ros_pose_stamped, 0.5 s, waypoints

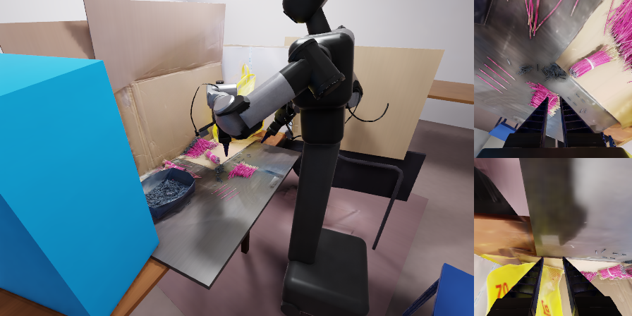R 243 -187 34, 47 0 -88, 0 100 0, 40. L 339 100 81, 0 0 -100, 51 -86 0, 25. Camera -85 1032 645, 32 -81 -50, -93 -37 0
right_pose: {position: {x: 0.2435, y: -0.1871, z: 0.0341}, orientation: {x: -0.002, y: 0.970, z: -0.002, w: 0.241}}
right_gripper: {position: 0.0396}
left_pose: {position: {x: 0.3394, y: 0.0997, z: 0.0814}, orientation: {x: 0.965, y: 0.263, z: 0.001, w: 0.002}}
left_gripper: {position: 0.0250}

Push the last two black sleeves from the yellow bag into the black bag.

right_pose: {position: {x: 0.2433, y: -0.1870, z: 0.0341}, orientation: {x: -0.002, y: 0.970, z: -0.002, w: 0.242}}
right_gripper: {position: 0.0399}
left_pose: {position: {x: 0.2896, y: -0.0482, z: 0.0396}, orientation: {x: 0.959, y: 0.272, z: -0.076, w: 0.020}}
left_gripper: {position: 0.0302}
